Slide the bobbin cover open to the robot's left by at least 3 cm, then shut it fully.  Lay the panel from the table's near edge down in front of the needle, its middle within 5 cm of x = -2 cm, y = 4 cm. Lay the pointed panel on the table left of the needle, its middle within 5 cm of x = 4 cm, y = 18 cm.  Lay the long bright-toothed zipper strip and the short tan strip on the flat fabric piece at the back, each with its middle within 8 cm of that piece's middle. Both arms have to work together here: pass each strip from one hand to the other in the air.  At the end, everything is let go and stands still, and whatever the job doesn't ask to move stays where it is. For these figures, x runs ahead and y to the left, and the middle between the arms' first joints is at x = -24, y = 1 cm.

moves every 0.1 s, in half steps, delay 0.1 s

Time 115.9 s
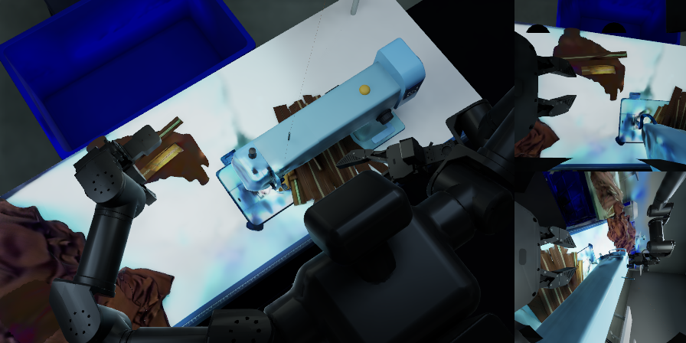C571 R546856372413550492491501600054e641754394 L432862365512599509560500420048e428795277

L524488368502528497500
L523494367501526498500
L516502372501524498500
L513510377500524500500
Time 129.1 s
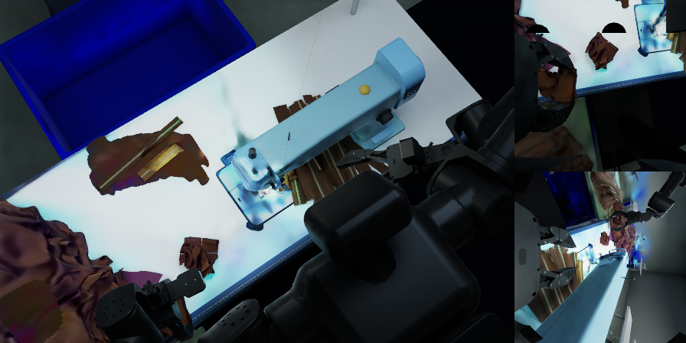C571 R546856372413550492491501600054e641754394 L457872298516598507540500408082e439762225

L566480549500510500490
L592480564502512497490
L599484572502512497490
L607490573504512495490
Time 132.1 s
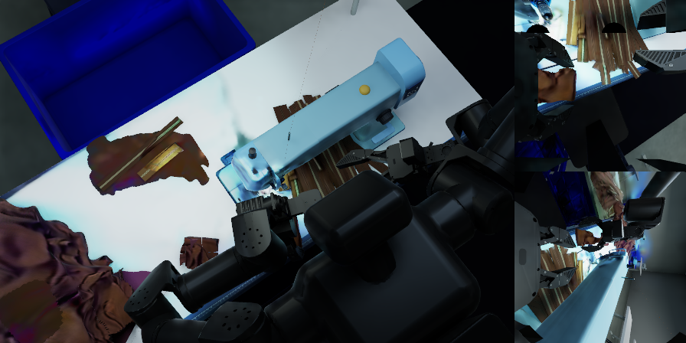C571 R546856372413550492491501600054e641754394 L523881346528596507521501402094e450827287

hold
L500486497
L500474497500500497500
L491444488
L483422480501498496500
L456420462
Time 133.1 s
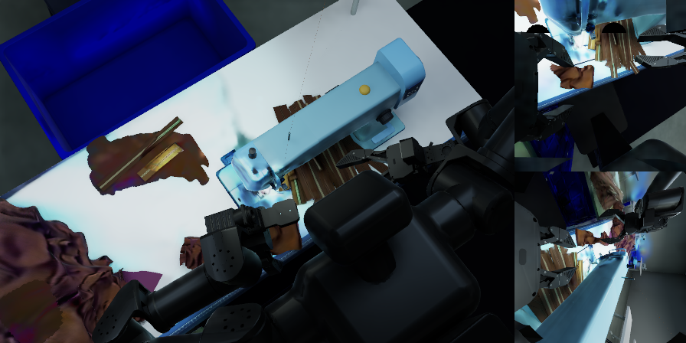C571 R546856372413550492491501600054e641754394 L507862333529595507523500403094e438816272

L374490495500484510500
L375500506499482512500e479442434
L381506508497484510500e483446450
L397510507497486510500
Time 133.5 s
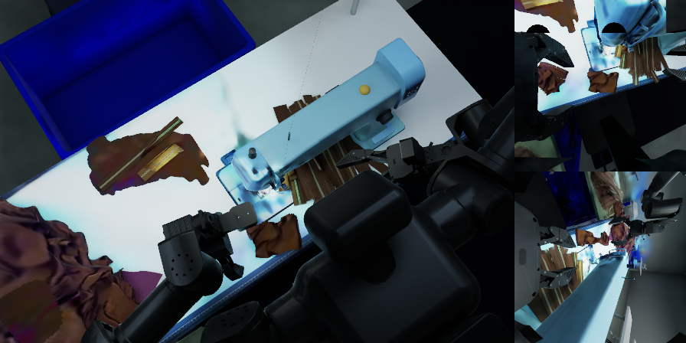C571 R546856372413550492491501600054e641754394 L483861332523597507532500405094e433806255

L411516505498486509500
L435518503498488506500
L446518502498490506500
L467514500498496503500
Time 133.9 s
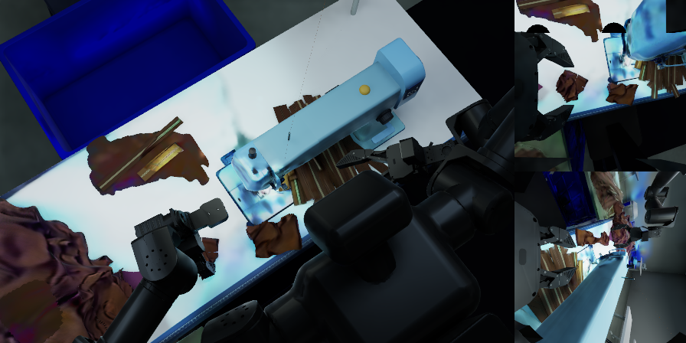C571 R546856372413550492491501600054e641754394 L467864333517598508540500408094e432800249

L478512499499496502500
L490506500
L496502499
hold
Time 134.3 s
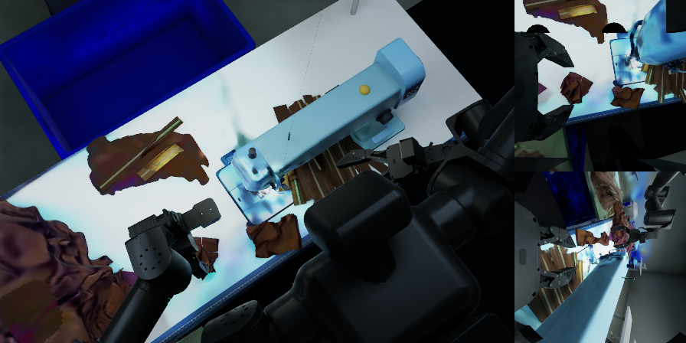C571 R546856372413550492491501600054e641754394 L464866333516598508542500409094e432800249

hold
L495504496500500500460
L495510494500502500460
L493522492499502502460
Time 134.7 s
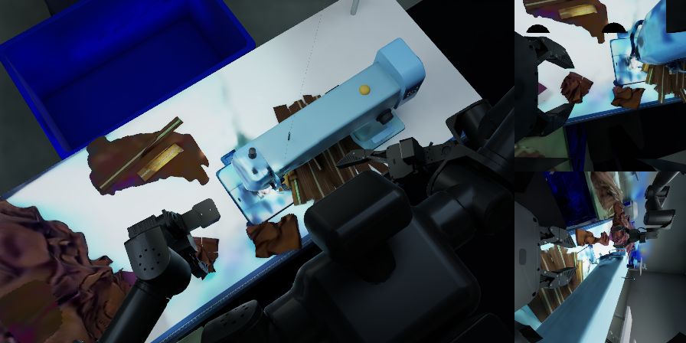C571 R546856372413550492491501600054e641754394 L463867332516598508542500409080e432800248

L493530492499500502460
L496532492500500500460
L499528494498500499460
L501520496498500499467
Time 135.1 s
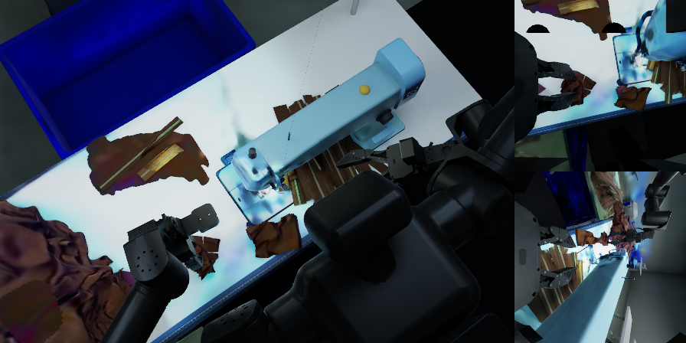C571 R546856372413550492491501600054e641754394 L462872332515599508541501409027e432800247

L502514497498500499481
L502510494498500499491
L502508494497500500491
L503508492497500500491
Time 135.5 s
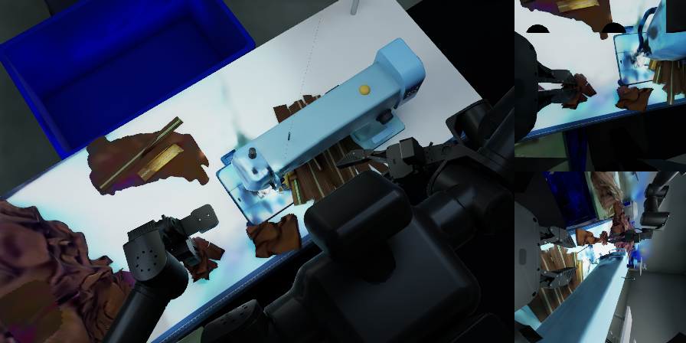C571 R546856372413550492491501600054e641754394 L462873332515599508541501409010e432800247

L505506494
L505506494
L504506495
L504506495
L505506494
L505506494
L504506495
L508506496
L511506498
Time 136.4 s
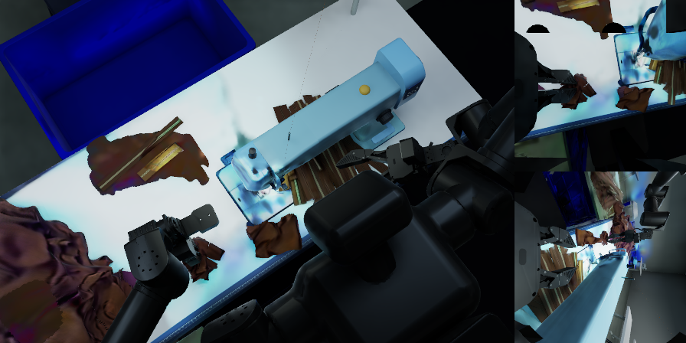C571 R546856372413550492491501600054e641754394 L462873332514599508541501409010e432801247

L522506501
L531506506
L540508507
L542508507
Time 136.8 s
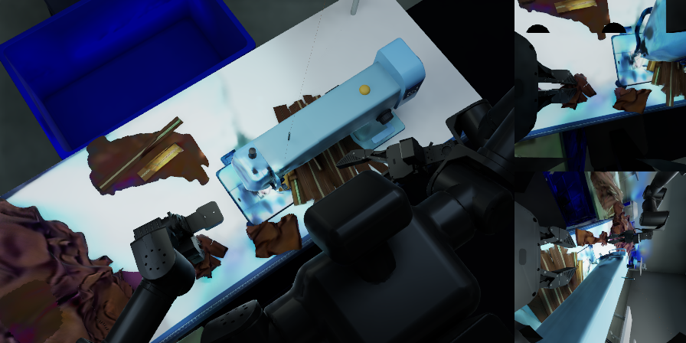C571 R546856372413550492491501600054e641754394 L464873334514599509542502409010e433803250

L542508504
L540508503
L530508500
L525508496
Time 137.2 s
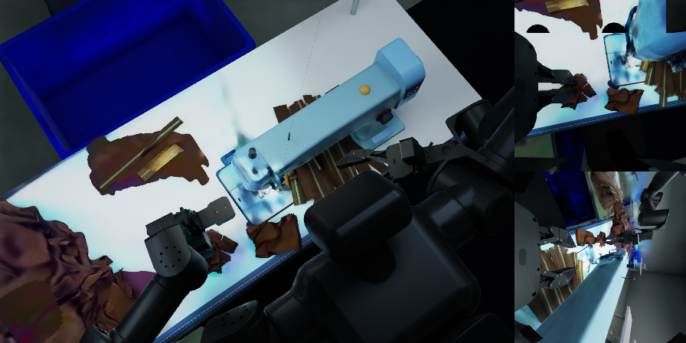C571 R546856372413550492491501600054e641754394 L470874336514599509542502409010e434807254

L515508494
L512508491
L509508492
L509508492
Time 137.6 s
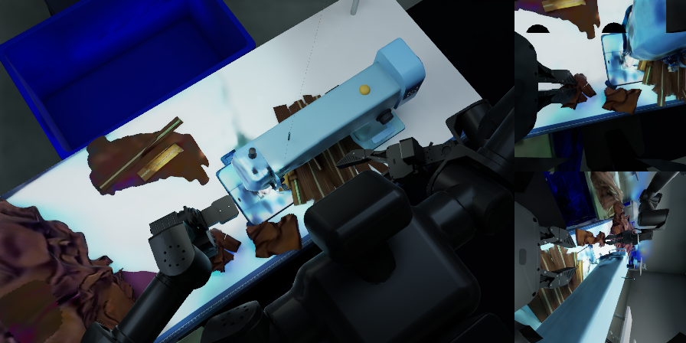C571 R546856372413550492491501600054e641754394 L472874337514599509542502409010e434808255

L509506492
L507506490
L507508490
L507508490
L507508490
L507504490497500498526
L507500490497500498526
L507486490497502498522
L502474494500500497510
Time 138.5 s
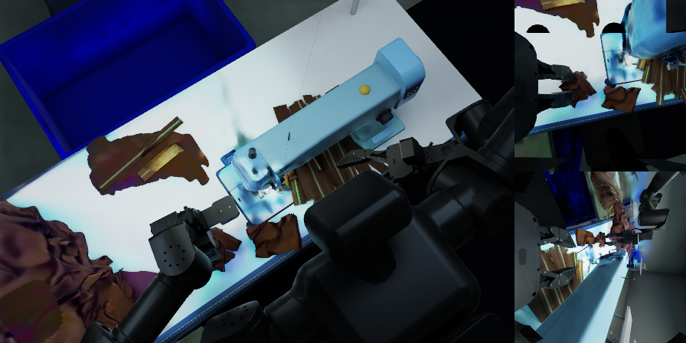C571 R546856372413550492491501600054e641754394 L473873336515599508542501409028e434808255

L492448484502500494500
L483428472504500491500
L475426466509500492500
L472436461510500490500
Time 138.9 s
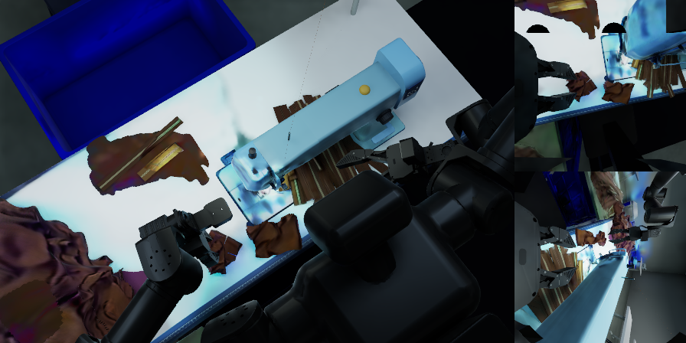C571 R546856372413550492491501600054e641754394 L472865332520598508541498409035e432802250

L472454464507500490500
L473464470506498492500
L479476474504498495500
L477482478502500497500
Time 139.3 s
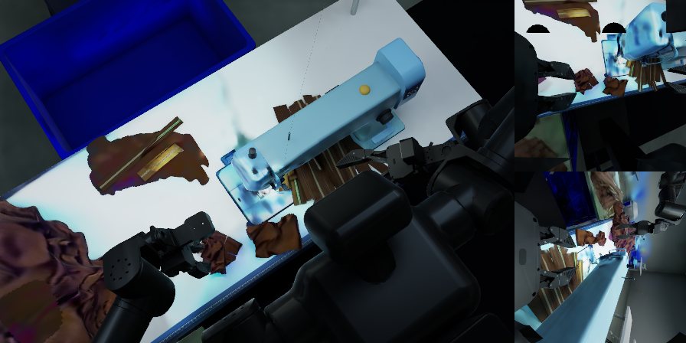C571 R546856372413550492491501600054e641754394 L468854325529595514541500409035e432778236

L488490483
L487494488500498497500
L498496493
L495500496
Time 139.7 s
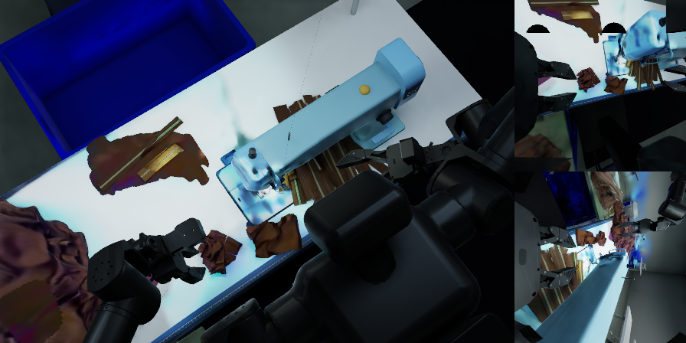C571 R546856372413550492491501600054e641754394 L465851322532594515541500409035e433765233

hold
hold
hold
hold
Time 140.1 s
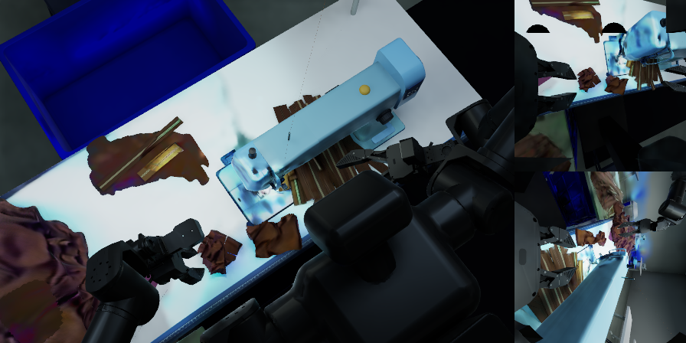C571 R546856372413550492491501600054e641754394 L465851321532594515542500409035e433764233

hold
hold
hold
hold
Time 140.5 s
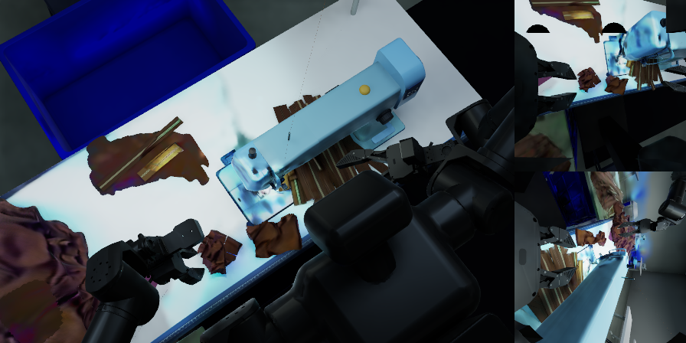C571 R546856372413550492491501600054e641754394 L465851321532594515542500409035e433764233

hold
hold
hold
hold
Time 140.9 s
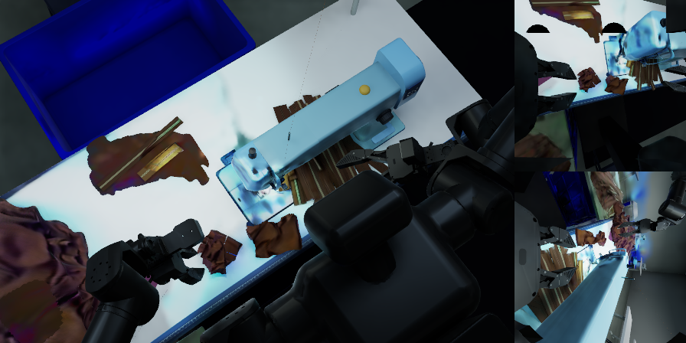C571 R546856372413550492491501600054e641754394 L465851321532594515542500409035e433764233

hold
hold
hold
hold
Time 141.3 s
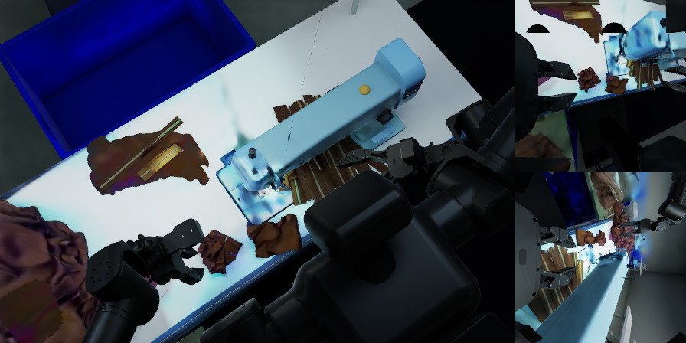C571 R546856372413550492491501600054e641754394 L465851321532594515542500409035e433764233

done
